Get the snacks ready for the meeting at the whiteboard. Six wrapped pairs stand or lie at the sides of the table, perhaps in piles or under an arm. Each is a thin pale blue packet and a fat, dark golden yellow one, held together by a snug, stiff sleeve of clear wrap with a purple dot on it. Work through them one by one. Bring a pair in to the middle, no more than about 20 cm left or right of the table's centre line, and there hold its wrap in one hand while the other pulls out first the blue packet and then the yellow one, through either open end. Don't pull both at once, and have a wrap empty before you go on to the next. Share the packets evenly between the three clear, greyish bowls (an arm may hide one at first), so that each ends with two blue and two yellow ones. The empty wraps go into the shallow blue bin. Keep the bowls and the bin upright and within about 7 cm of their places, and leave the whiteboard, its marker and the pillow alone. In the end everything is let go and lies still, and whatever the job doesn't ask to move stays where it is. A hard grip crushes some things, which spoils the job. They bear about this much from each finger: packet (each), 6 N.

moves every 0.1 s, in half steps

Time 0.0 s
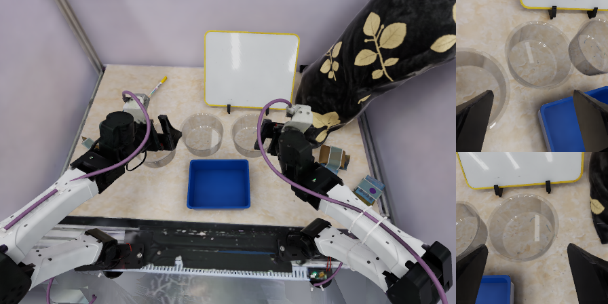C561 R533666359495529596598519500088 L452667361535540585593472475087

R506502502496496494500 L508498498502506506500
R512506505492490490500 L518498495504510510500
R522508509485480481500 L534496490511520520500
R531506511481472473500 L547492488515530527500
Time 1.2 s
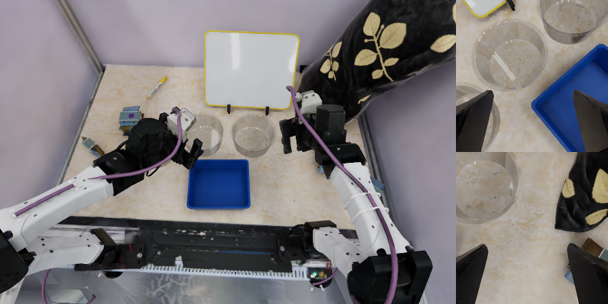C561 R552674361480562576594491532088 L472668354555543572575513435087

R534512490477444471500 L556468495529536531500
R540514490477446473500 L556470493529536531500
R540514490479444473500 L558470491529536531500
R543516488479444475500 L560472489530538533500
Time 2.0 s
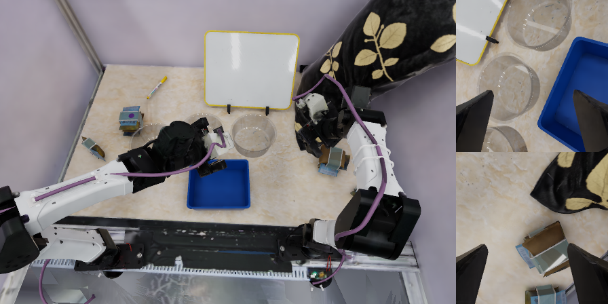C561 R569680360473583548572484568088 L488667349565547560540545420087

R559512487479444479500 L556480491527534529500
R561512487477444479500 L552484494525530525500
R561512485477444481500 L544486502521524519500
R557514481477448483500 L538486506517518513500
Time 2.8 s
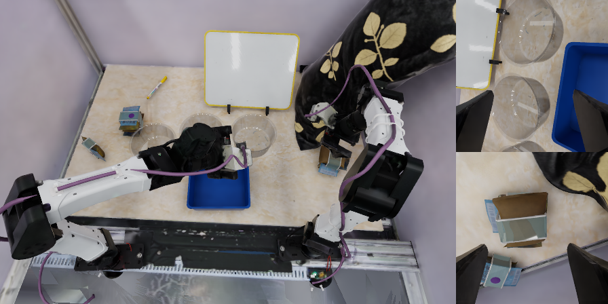C561 R587686360475594521536489593088 L499669348567552552514560422087

R521506483488478495500 L512474503506502496500
R515506487490482496500 L512476503506502496500
R511506487492486498500 L512476503506502496500
R509508488492488498500 L510478504
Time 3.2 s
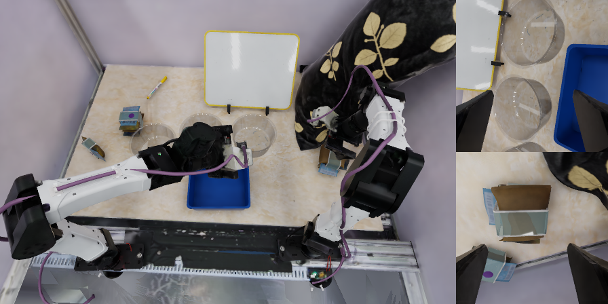C561 R589688360476596517530491595088 L499668348568551552514561422087

R509510488490490498500 L508484502
R507510488490492500500 L504492502
R505506488492494500500
R503500488494496500500
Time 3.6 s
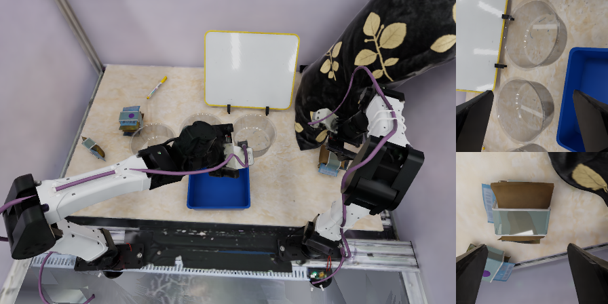C561 R591690360476596514527493596088 L500666348569550553514562423087

R500496490494496502500
R500496490494496502500
R498496490494498502500
R498496490
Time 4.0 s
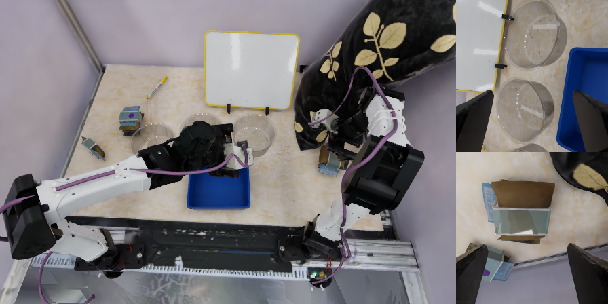C561 R591690359476596513526493596088 L500666348569550553514562423087

R500496490
R500498492
R500500494
hold
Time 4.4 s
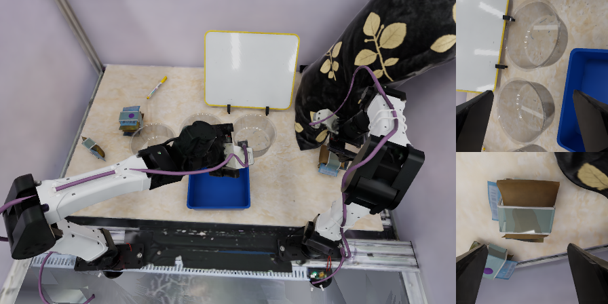C561 R591690358475596511526495597088 L500666348569550553514562423087

hold
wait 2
R506520502502502500500
R514538503502506500500
R512558503502510500500
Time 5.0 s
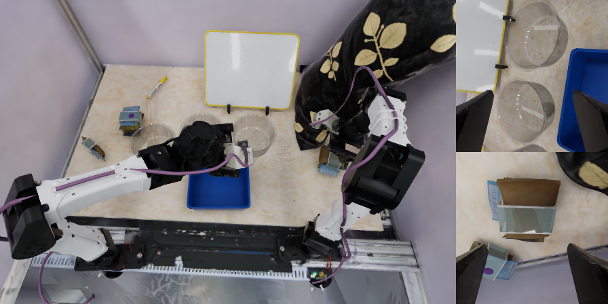C561 R591690358475596511526496596088 L500666348569549553514562423087

R508572504502512500500
R504570506502512500500
R504560510504514498500
R505542512506512498500
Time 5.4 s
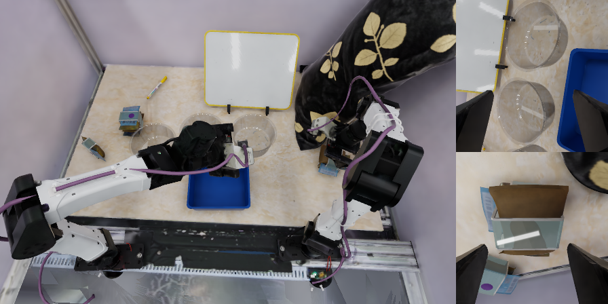C561 R592700358476596511530496595088 L500666348569549553514562423087

R502538510504510498500
R500536506504508498500
R498538504502506500500
R498536500
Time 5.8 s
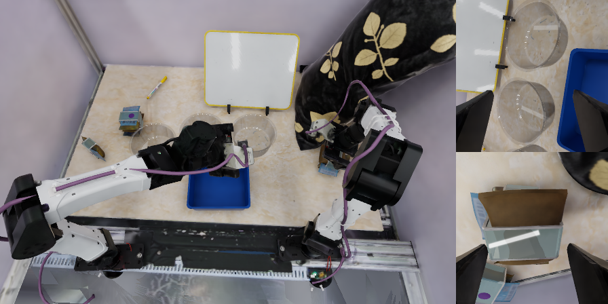C561 R593704358476596513532495595088 L500666348569549553514562423087

R498532500
R496532500
R494528498
R494528498
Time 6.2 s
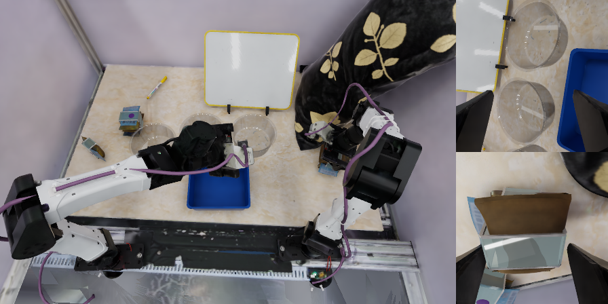C561 R593706358476596513532495595088 L500666348569549553514562423087

R496528498
R496524498
R496520496
R494516496
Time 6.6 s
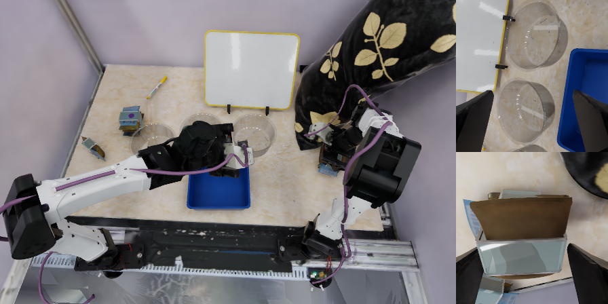C561 R593708359477596513532495595088 L500666348569549553514562423087

R494514496
R494514494
R494514494
R496510496
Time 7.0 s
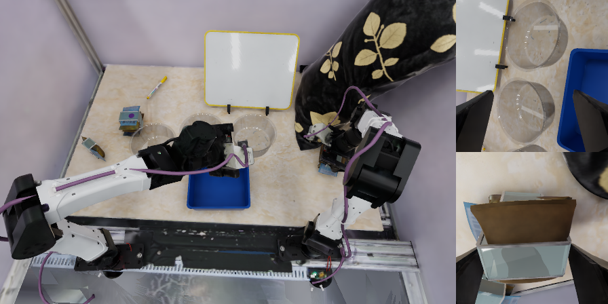C561 R593709358476596513533495594088 L500666348569549553514562423087

R496506500
hold
hold
hold
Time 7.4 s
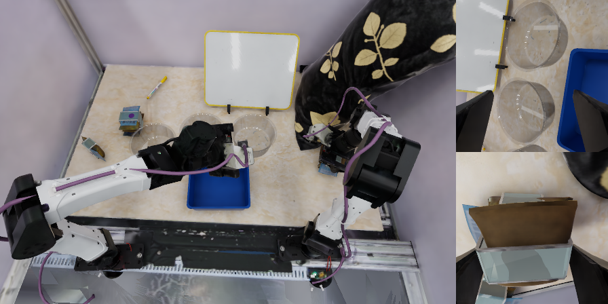C561 R593710358477596514534495594088 L500666348569549553514562423087

hold
hold
R498498498500500500460
R498498498500500500460
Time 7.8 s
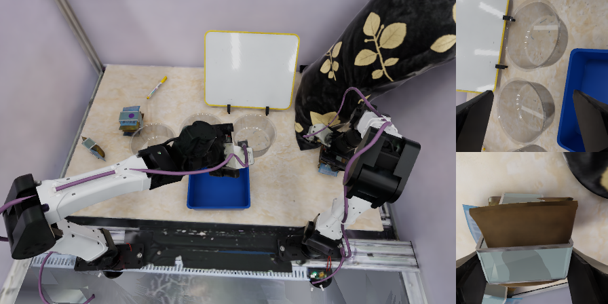C561 R593710358477596514534495594075 L500666348569549553514562423087

R500498500500500500460
R500496500500500500460
R500486500500500500460
R500474500500500500460
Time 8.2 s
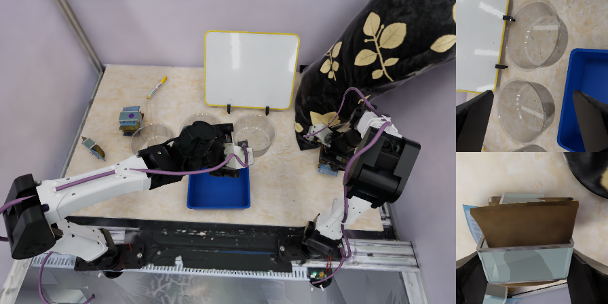C561 R593710358477596514534495594075 L500666348569549553514562423087

R490456498500508502490
R482438497498516504490
R464430494496530510490
R448424498497540512490
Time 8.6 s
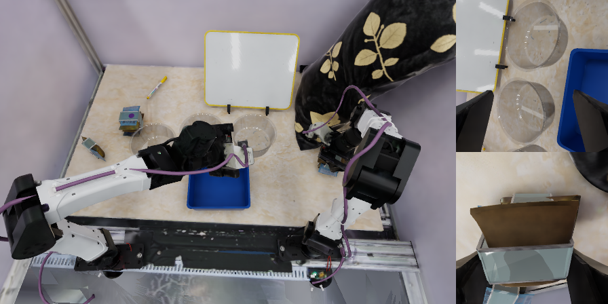C561 R590707356475596511542500591075 L500666348569549553514562423087

R436430499497548516490
R430440497495554520490
R430450497493556522490
R430454497493558522490
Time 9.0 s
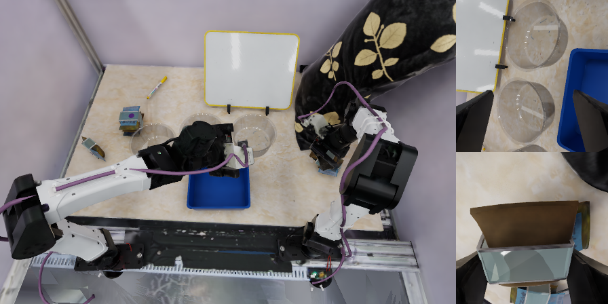C561 R581702354472595512562508578075 L500666348569549553514562423087

R428456497493558522490
R426458496493558524490
R426462492491558524490
R426466492489558527490
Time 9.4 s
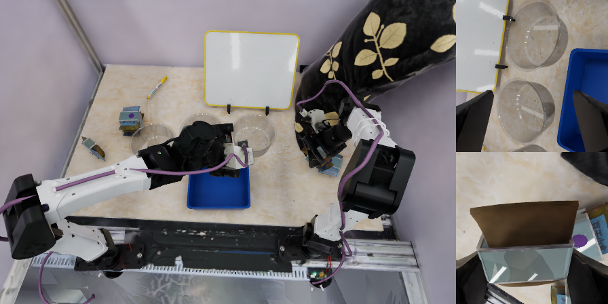C561 R572699352468594515579518558075 L500666348569549553514562423087

R426468496489558527490
R426466499491558528490
R426464503491558528490
R428462509493556528490
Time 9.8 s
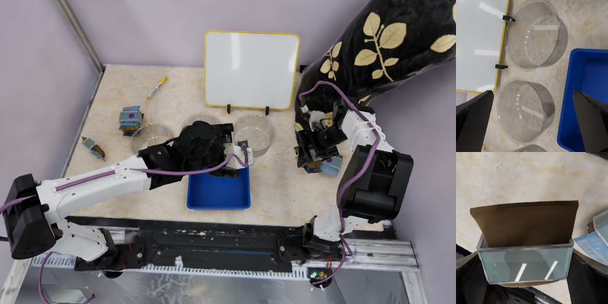C561 R563697350463592515589531532075 L500666348569549553514562423087

R429460515495556528490
R429462515495556528490
R429460517495556528490
R429458521493556528490
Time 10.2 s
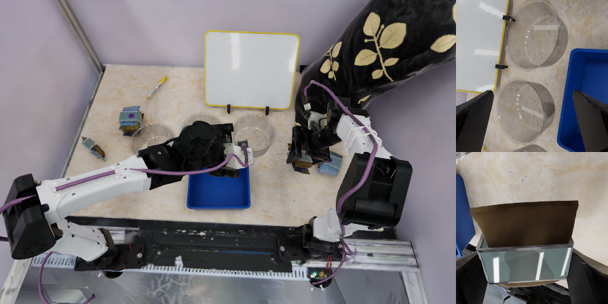C561 R554695349459589519591540505075 L500666348569549553514562423087

R431458527493556528490
R431458529493556530490
R431458531493556530490
R431458533493554530490
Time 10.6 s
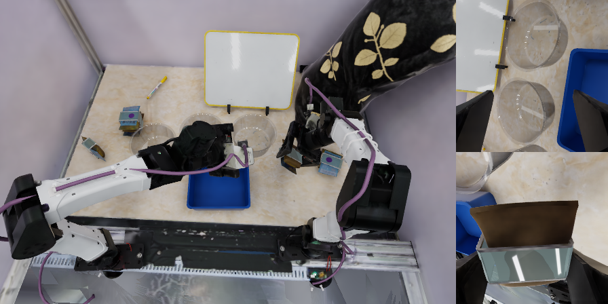C561 R547693350457588522586547481075 L500666348569549553514562423087

R432456539495554530490
R432456541495554530490
R432454543495554530490
R432452545495554530490
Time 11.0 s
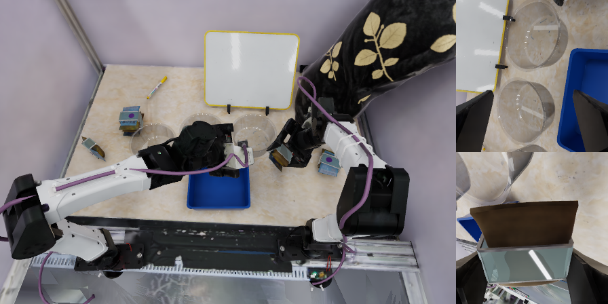C561 R537691353455585526571552453075 L500666348569549553514562423087

R434452549495554530490
R436452551495556530490
R436452551495556528490
R438450553497556528490
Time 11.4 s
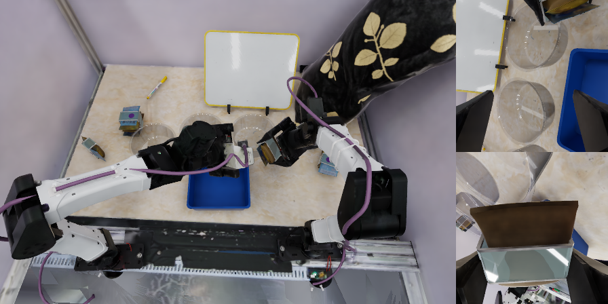C561 R528689356453583528551552432075 L500666348569549553514562423087

R442448551499550526490
R450448550501546524490
R458450546505538522490 L508506506
R464450542509532518490 L517512511498500502500
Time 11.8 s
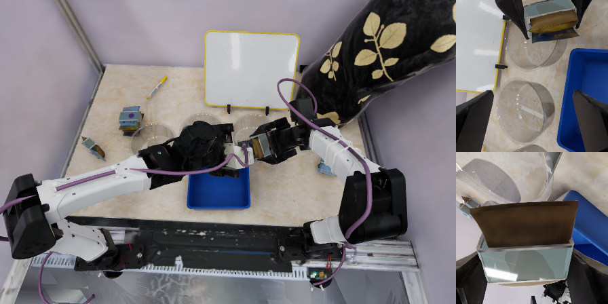C561 R521687358452582531532549419075 L500667348569550553514562423087

R472452535513524515490 L525518517
R475452531515516511490 L529510521
R483454529518510509490 L523494517
R487458529518506507490 L521484519504498492500
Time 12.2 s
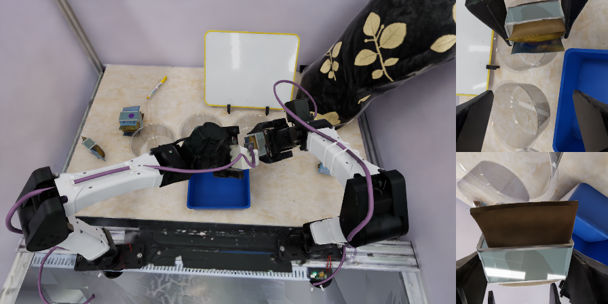C561 R518686359452582533524548415075 L503672350566554551511560421087

R489458527520504505490 L521480519506498492500
R489460527520502505490 L523482521506498492500
R489460525522500505490 L523488517504500494500
R489460525522500505490 L521488517504500494500
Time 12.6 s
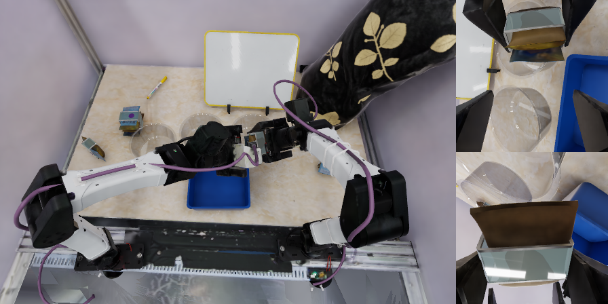C561 R518685360452581535522549416075 L505673351567554551512561421087

R491462522520498505490 L521486517504500494500
R493472518514500503490 L521484519506500492500
R497486512508500502490 L517482515504500492500
R498492508 L513482513504500492500
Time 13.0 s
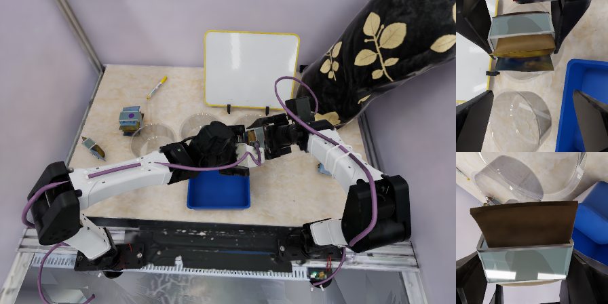C561 R517682362451578540521555419075 L507674352567553552512561421087

R498494506 L510478510504498494500
R500496504 L508478510504500494500
R500496502 L508478510504500494500
R500496502 L506480510504500494500
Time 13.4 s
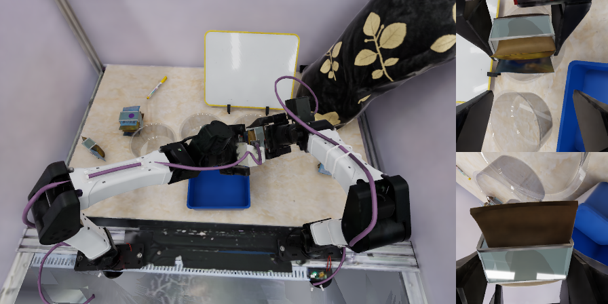C561 R517682362451577540521556420075 L507674353567553552512561422087

R500496502 L506482508504500494500
R500496502 L504488506
R500496502 L502494504
R500496502
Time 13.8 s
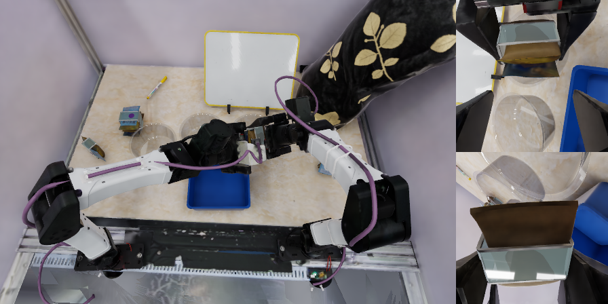C561 R517682362451577541521556420075 L508672353569550553514562423087

hold
hold
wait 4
L504500502498498500500
L508498506
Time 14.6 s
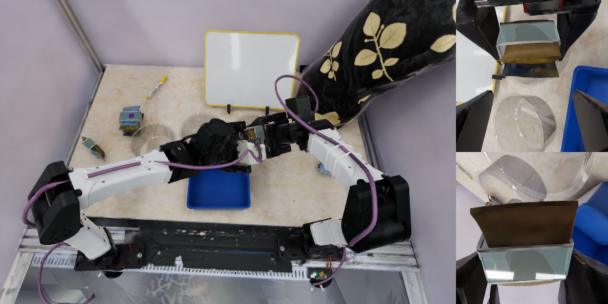C561 R517681363451577541521556420075 L509671354569550553514562423087

L512500507498496498500
L512508509
L512518509496496498500
L515518511496494496500
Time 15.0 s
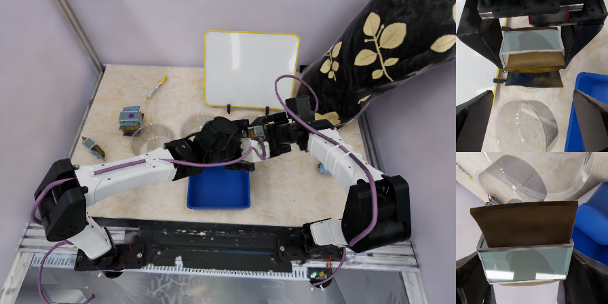C561 R517681363451577541521556420075 L511672356569550553515562423087

L510512510498494496500
L510508510498494496500
L511504512500494496500
L513504511500496496500
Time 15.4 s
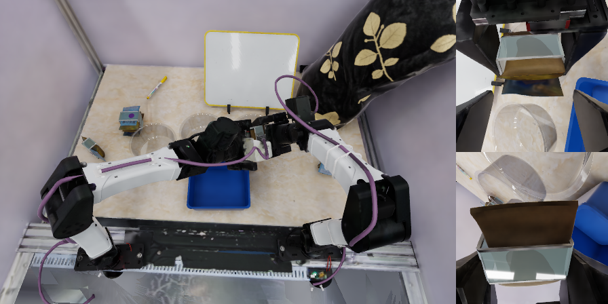C561 R517681362451577541521556420075 L512673357569549553515562423087

L511506512
L509508512
L504504508
L502502506
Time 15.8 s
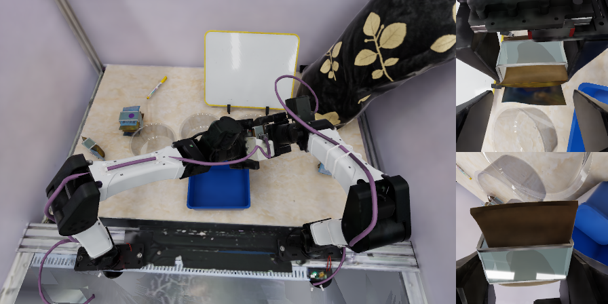C561 R517681362451577541521556420075 L514674358569549553516562423087

hold
hold
L500502500498496498473
L500502500496494498473
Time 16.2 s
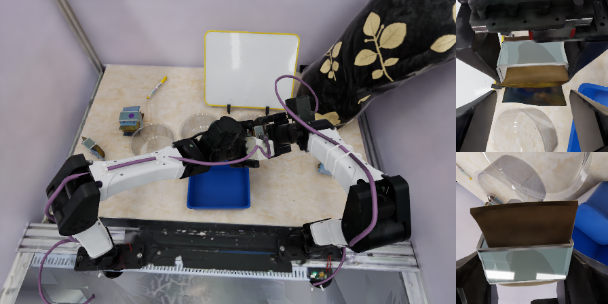C561 R517681362451577541521556420075 L514674358569549554516562423071

L500502500498494498481
hold
hold
hold
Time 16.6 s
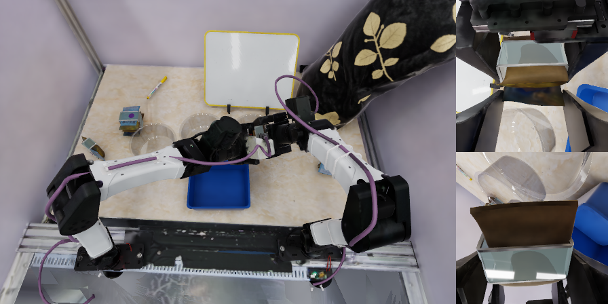C561 R517681363451577541521556420075 L514674358569549554517561423063

L498502498
L498500498
L494498496
L492498494
L486494491
L481490489
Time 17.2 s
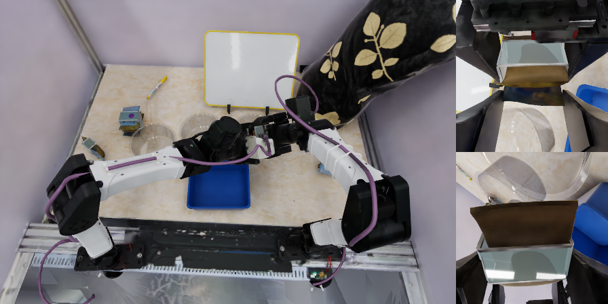C561 R517681363451577541521556420075 L514674358569549554518560422063

L475488485
L471484481
L467482478
L465480476
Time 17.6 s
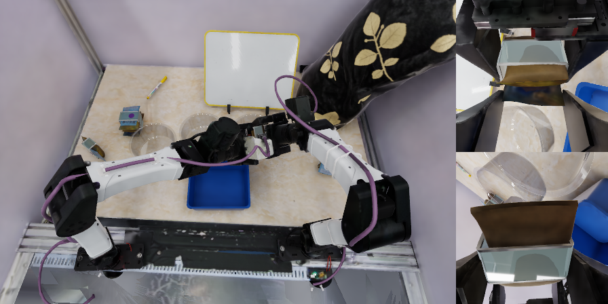C561 R516681362450577540521556420075 L513674358569548554519560423063

R504504504 L465478476
R508504506 L463478474
R508506506 L463476472
R506506504 L463476472
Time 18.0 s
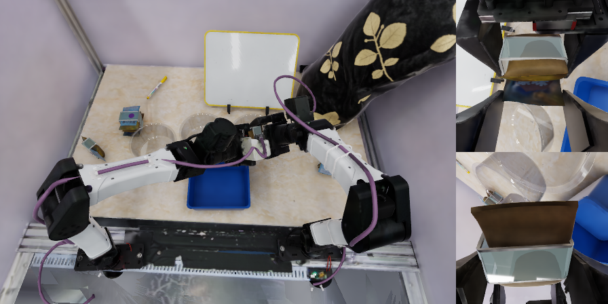C561 R515680361448576539522556420074 L511672356568548555519561423063

R506504504 L458474468
R506504504 L456474466
R506504504 L456474466
R504504504 L460476468
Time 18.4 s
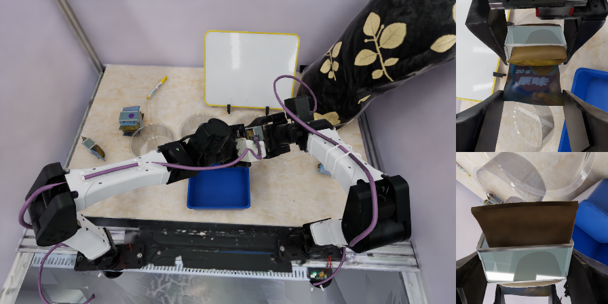C561 R516681362450577540522556420074 L508670354568548555520561423063

L467480470
R496500496 L475486475
R494498494 L477490477
R494498494 L475490475
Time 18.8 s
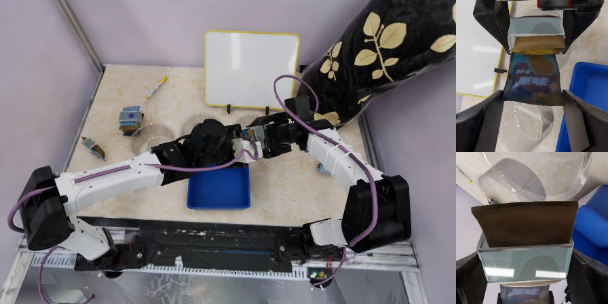C561 R517681363453578542521556420074 L505667352568548556520561423063

R494498494 L473488473
R494498494 L475486473
R494498494 L481490475
R496500496 L485496479
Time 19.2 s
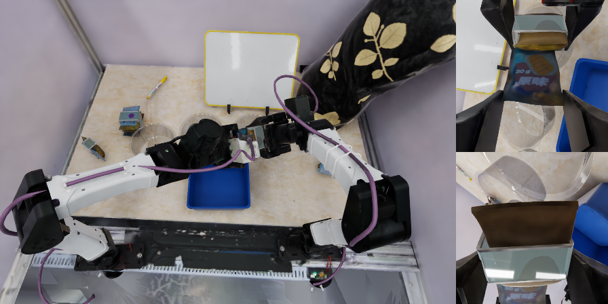C561 R517681363452577541521556420074 L503665351567547557521561424063

R498500498 L487502479498506504500
L487504479496506504500
L489504478496506504500
L491502480498506502500
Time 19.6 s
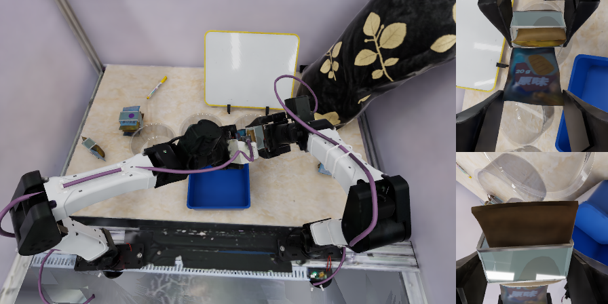C561 R517681362451577541521556420074 L502665350567548557520561424063

L495500486
L500502492
L502502496
L504502498
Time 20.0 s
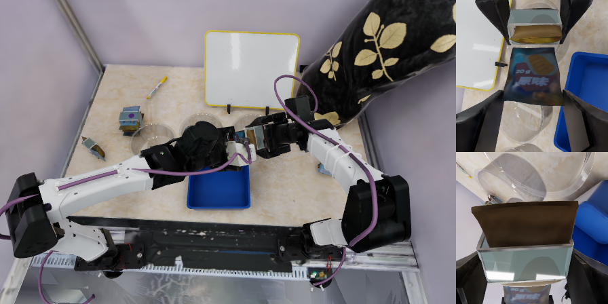C561 R517681362451577541521556420074 L501665349567549556520561423063

L504502500
hold
hold
hold
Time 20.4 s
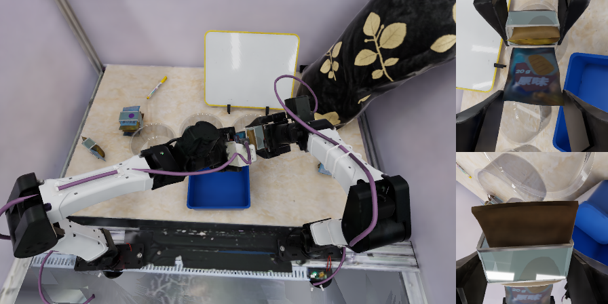C561 R517681362451577541521556420074 L501665348568549555519560423063

hold
R504506504506496496490 L478498503498496500500
R508510508512492491490 L456496504494494498500
R510510510520488489490 L428498511488488497500
R510510510525484485490 L409496522484482495500
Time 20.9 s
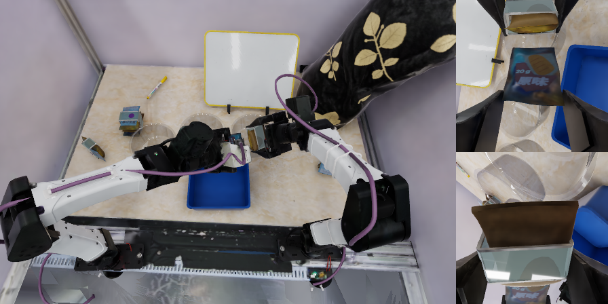C561 R517681363451576542526559423074 L496665348567550554520559422063

R508512510527484483490 L399498531482478493500
R508512508521488487490 L427506521484484495500
R508510508525488485490 L431516515480484495500
R508506508527486485490 L431518515478484493500
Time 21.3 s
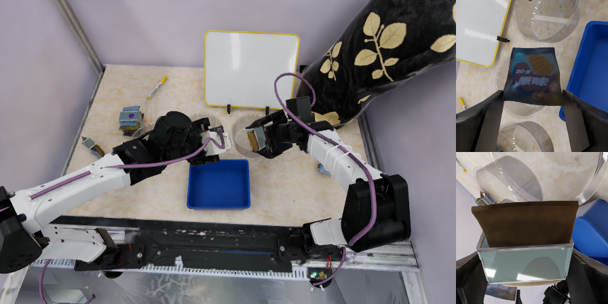C561 R518683363451575545534563431074 L484665353564552557528554420063

R510506510531486481490 L413520520476480493500
R508500508527490485490 L431512515482482493500
R508496510529488485490 L433510513482484493500
R508494510531488485490 L433512513482484491500
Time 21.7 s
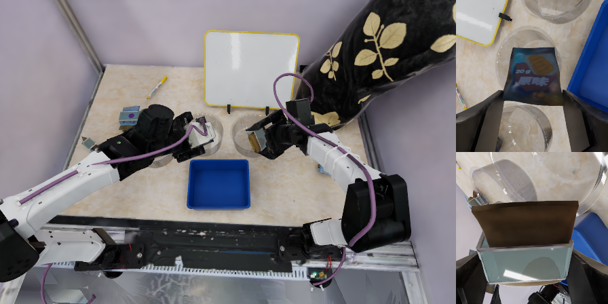C561 R519685364453574547542566438074 L474666356560554559535549420063

R508492510535486482490 L415518520478480491500
R506492508531490485490 L429516515482482493500
R506490510531488485490 L434514511482484493500
R507490512533488484490 L434516509480484491500
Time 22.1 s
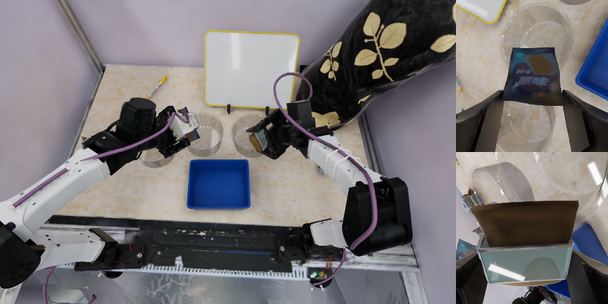C561 R520685364454572552549569448074 L463667360556556561543543420063

R505490512537486482490 L417520516478480491500
R504490508531490485490 L431516513480482493500
R502486510531488485490 L436520509480484491500
R500484510535486484490 L438522507477484489500
